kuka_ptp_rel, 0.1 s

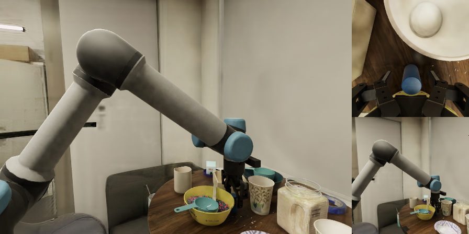R joints -191 -55 90 -126 -90 0, 677 6 43, 0 0 -100, -19 -98 0, 62. Camera 215 -453 406, 44 89 -8, 90 -44 -1

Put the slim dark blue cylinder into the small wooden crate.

PTP_REL {A1 -0.01, A2 0.01, A3 0.04, A4 -0.05, A5 0.00, A6 0.00}
